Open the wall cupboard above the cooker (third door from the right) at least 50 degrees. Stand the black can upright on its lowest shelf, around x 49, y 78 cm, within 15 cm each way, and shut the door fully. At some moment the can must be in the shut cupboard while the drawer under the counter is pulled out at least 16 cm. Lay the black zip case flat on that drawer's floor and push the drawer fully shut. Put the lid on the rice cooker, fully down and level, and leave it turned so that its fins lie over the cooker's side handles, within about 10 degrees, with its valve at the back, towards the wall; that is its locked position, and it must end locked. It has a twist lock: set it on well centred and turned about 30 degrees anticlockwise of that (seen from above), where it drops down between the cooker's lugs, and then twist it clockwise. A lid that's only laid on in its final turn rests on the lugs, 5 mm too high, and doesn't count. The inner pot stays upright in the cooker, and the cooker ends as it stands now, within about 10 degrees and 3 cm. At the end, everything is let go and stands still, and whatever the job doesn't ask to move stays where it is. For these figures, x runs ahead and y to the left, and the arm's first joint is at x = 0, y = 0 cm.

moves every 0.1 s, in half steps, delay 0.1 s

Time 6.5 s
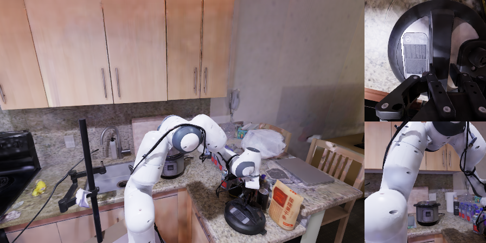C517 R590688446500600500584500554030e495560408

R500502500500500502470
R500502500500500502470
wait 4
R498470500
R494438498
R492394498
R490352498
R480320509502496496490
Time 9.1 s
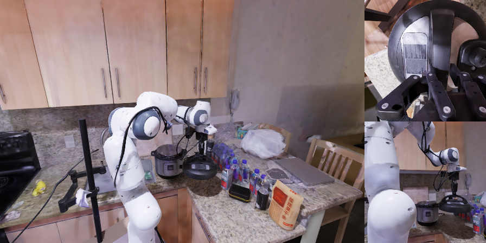C517 R526633492498600498503502600030e453548400

R356442602504434498490
R358444604504434498490
R372446598504440500490
R384450595504446500490
R415458578504458500490
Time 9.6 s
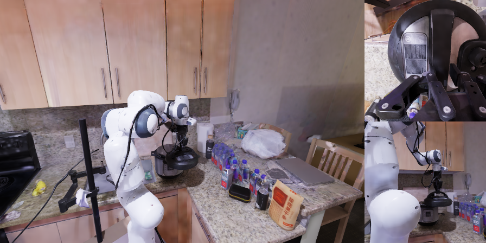C517 R497628510500600498461501592030e450548401

R441462563502470502490
R472468541502482500490
R493470526502492500490
R505472516
R507472512
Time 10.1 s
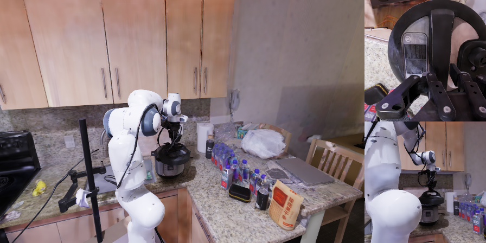C517 R487627518498600499446500584030e452548404

R506470508
R506470508
R506472506
R506482504
R504492500
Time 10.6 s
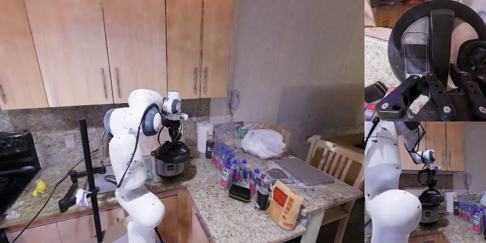C517 R487624519499600500446499584030e452548405

R504500498
R502502498
R502504498
hold
hold
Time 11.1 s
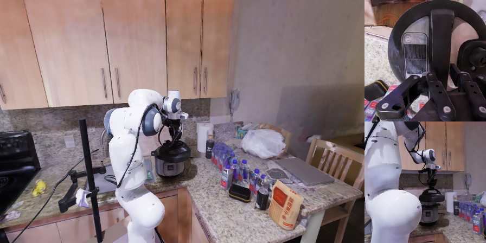C517 R488623519499600500446500584030e452548405

hold
hold
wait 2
R491504526
R484506553500498500490
R472508597
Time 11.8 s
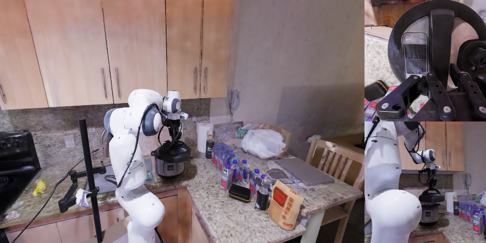C517 R487623520500600499446501584030e453549406

R466508636502496502490
R459510666
R456514684502496504490
R454516686500496506490
R454516682498496506490
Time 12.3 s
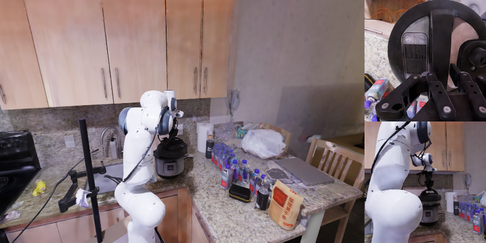C517 R481625541503600501444501583030e463553421

R461528650498496508490
R467542618498498506490
R477550575498498506490
R484552543
R487542523
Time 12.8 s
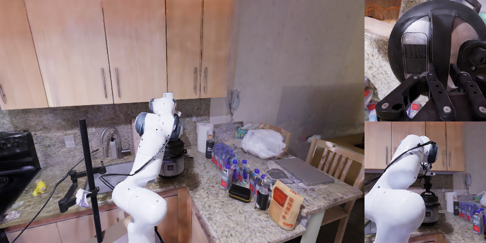C517 R477632562500600500442500582030e471566441

R487534517
R485530515
R485534515
R485542515
R485546513
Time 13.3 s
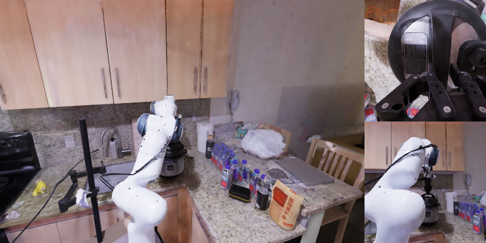C517 R477637563499600499442500582030e473568443

R484538509
R486538507
R486536505
R488534503
R488534503
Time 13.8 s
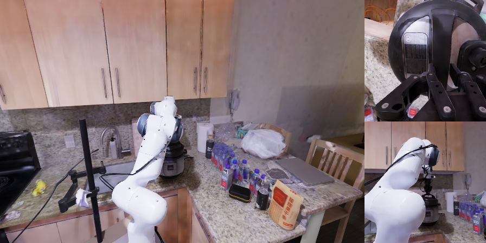C517 R477638564499600500442499582030e473568444

R488534503
R488532501
R490518500
R498510498
R500508498
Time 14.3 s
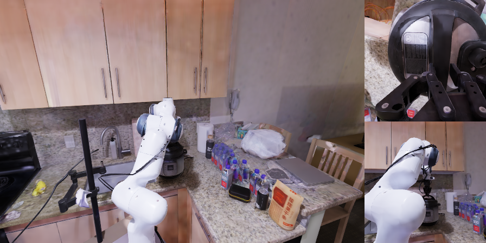C517 R475641565500600501441500581030e472568444

R500508496
R500508496
R500506496
R500506496
R500506496
R500506496
R500506496
R500506496
R500506496
R500508496498508500490
R498510498498514500490
R498510498498520500490
R498510498498522502490
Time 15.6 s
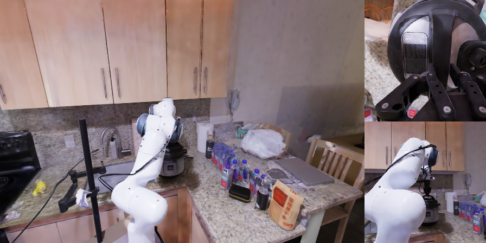C517 R475641565501600501444500583030e472568444

R498510498498524502490
R498510496498524502490
R498510496498524502490
R498510496498524502490
R498510496498524502490
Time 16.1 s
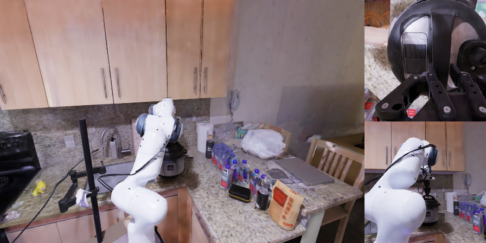C517 R475641565501600501457500590030e471568444

R498510496496524502490
R498510496496524504490
R498510496496524504490
R498508496496524504490
R498508496496524502490
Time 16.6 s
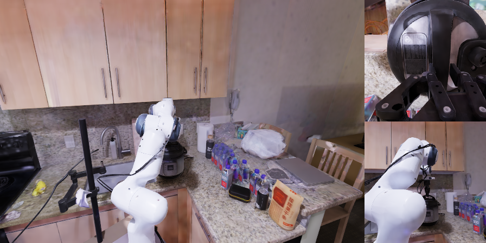C517 R475641565501600501469499595030e471568444

R498508496496524502490
R498508496496524502490
R498508496496524502490
R498506496496526504490
R498506496496524504490
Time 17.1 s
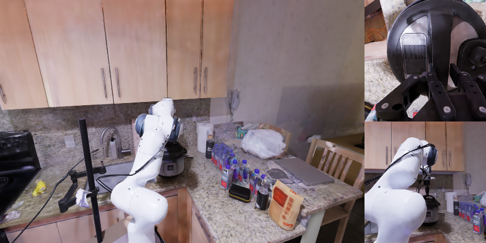C517 R475641565501600501483499598031e470568444

R498506496496524504490
R498506496496518502490
R498506496496512502490
R498506496496506502490
R498506496
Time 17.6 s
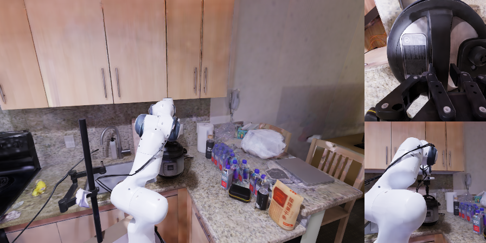C517 R475641565501600501492499600031e470568444

R498506496
R498506496
R498506496
R498506496
R498506496
R498506496
R498506496
R498506496
R498506496
R498506496496502502522
R498506496496502502522
R498506496496502502522
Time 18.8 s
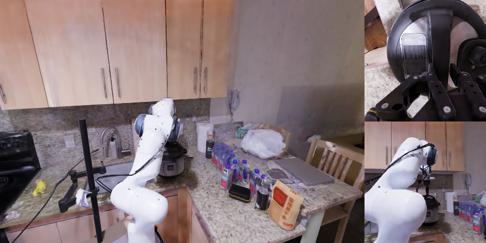C517 R476642565501600501492499600034e470568444

R494500498498502502515
R490492502500500504507
R490488504
R492488504
R496488502
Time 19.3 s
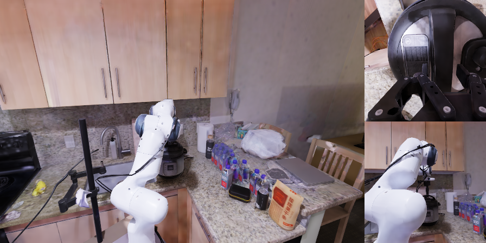C517 R475643564500600500493500600053e470568444

R498490502
R500494500
R500498498
hold
R498470498
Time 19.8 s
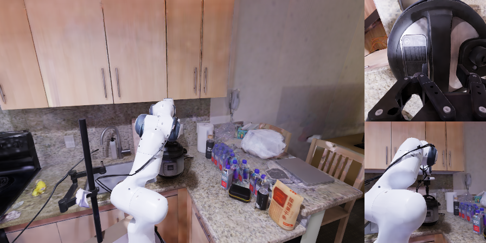C517 R475642565500600500494500600053e470568444

R500440498
R498402492504488496500
R495378486508478492500
R488380464515456479500
R484390447521438471500
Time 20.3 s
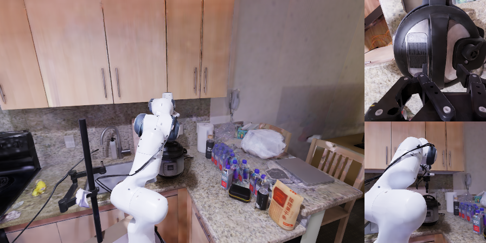C517 R474626564501600504485497599053e467565440

R485404427524426463500
R490416416530420457500
R498426408532420453500
R500432400532420453500
R494432398532420455500
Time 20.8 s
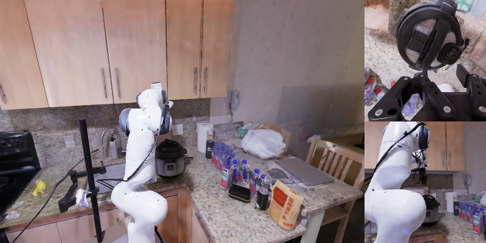C517 R467606556513596525438488578053e457553419

R490430398534422456500
R472416405542424458500
R454404412548426460500
R427392423555434466500
R407386434557440471500
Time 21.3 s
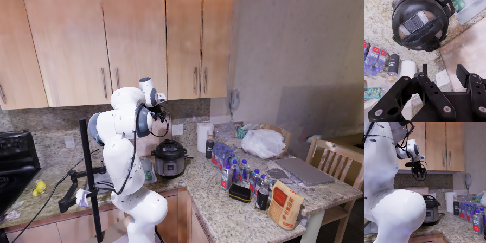C517 R457589546513584552409490540053e444548393

R396388449557450477500
R390390461555456484500
R387394473556460490500
R383394481554462494500
R381394487554466496500
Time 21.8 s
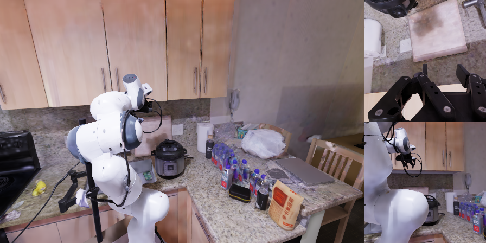C517 R433566539499561579401491505053e440551373

R381394491554466496500
R380392493554468496500
R378392495554468496500
R388400499550470498500
R394410505544472498500
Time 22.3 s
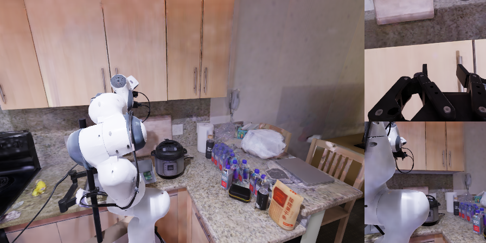C517 R407544536480533592402494481053e444551369

R420430510536478498500
R443442515528484497500
R471462515520490497500
R491476514514496497500
R501486512510498498500
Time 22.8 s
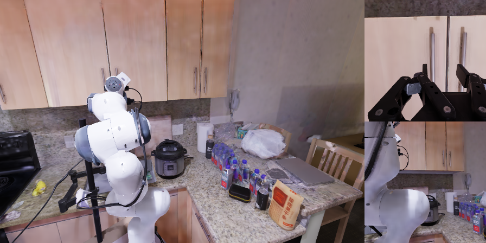C517 R392533536468518593405498468053e447550373

R504490510510498498500
R504490508510500498500
R504492508508500498500
R504496506506500498500
R504498504
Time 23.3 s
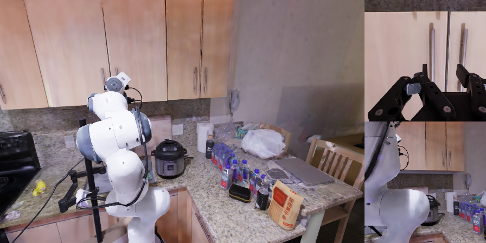C517 R392532537468515594405499468053e447550375

R504498502
hold
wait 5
R493500528
R484498557
R474496597
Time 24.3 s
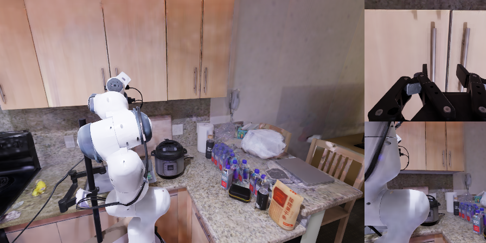C517 R393532538468514594405500468053e447549377

R468490630
R468490638
R470490633
R475488611502500508500
R478486589502500508500
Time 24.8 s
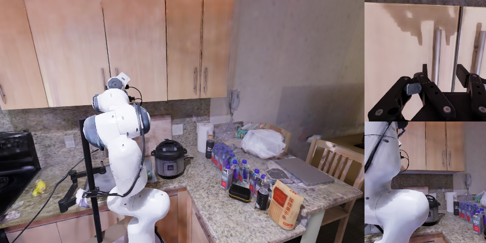C517 R387534556468516594405503468053e443548393

R486484557500500508500
R493482532500500508500
R499482516500500506500
R498486506
R498492504
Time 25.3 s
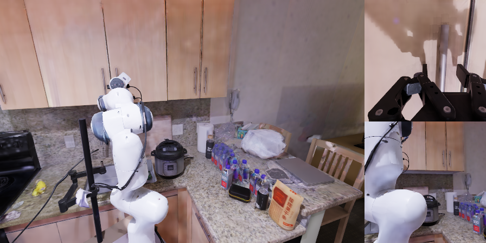C517 R385532565467514593406501467053e443549404

R498496504
R500498504
R502500504
R504500502
hold
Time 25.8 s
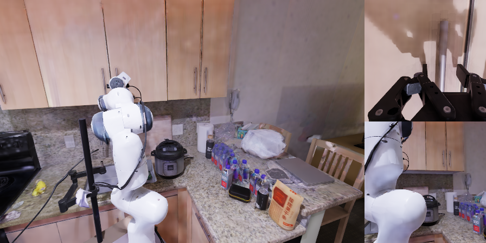C517 R385532565467513594406500467053e443549405

hold
hold
R500502500498502500460
R500502500498502500460
R500502500498502500460
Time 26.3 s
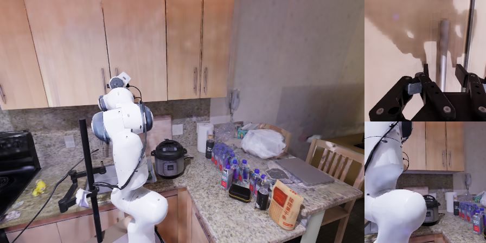C517 R385531566467513594406499467045e443549405

R502502498500500498460
R502500498500500498469
R500500498500500498477
R500500498500500498486
R500500498500500498487
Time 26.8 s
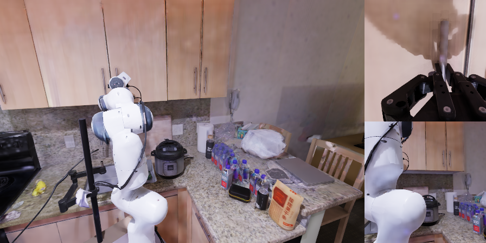C517 R385532566468514594405499468013e443549405

R500500498500500498487
R500500498500500498487
hold
hold
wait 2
R507500480500498500490
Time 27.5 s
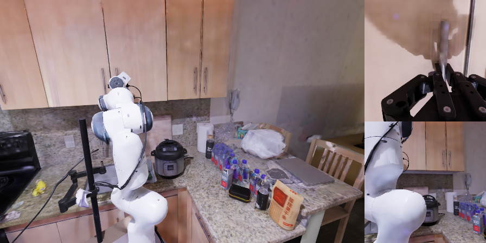C517 R385532566468514594405500468013e443549405

R511502473
R522502449500494500490
R531500431502492500490
R537502424502492502490
R554502400502490502490
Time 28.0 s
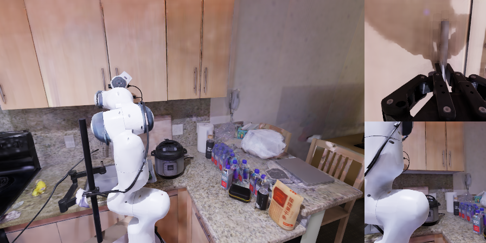C517 R387532560463515592407500463013e447548398

R573502379502486502490
R590502362500484502490
R606502355500482502490
R618502355500482502490
R630502362502482502490
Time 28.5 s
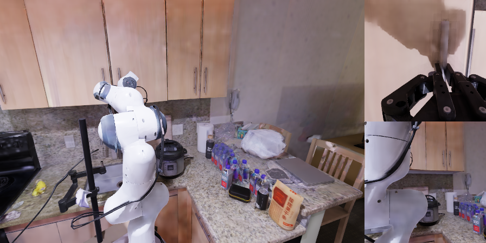C517 R399532540453516587412500453013e463549382

R636502370504482504490
R643502382504482504490
R647502393504484504490
R652502407504484504490
R653502417504486502490
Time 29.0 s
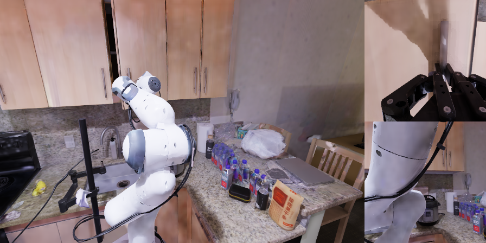C517 R420531521442516580419500441013e484558365

R655502431504486502490
R654502443504486502490
R648502455502486500490
R639504468502486500490
R607504479500488498490
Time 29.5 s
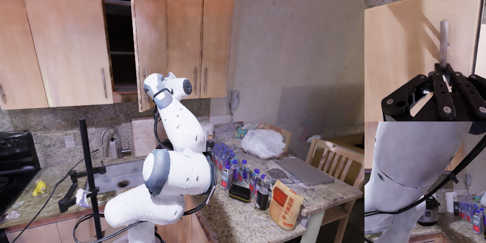C517 R449531509433513573427499432013e498571354

R578504489500490498490
R538504496498494496490
R510504500498498494490
R496504500498500494490
R492504500498502494490
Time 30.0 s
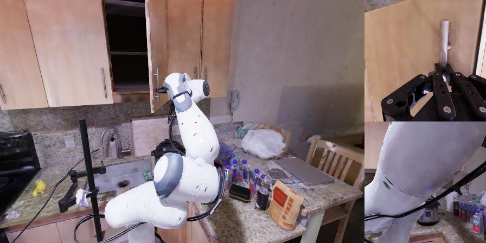C517 R463531507428511569431499428013e504576354

R492504500498502494490
R492504500498502494490
R492504500496502496490
R494504500
R494504500
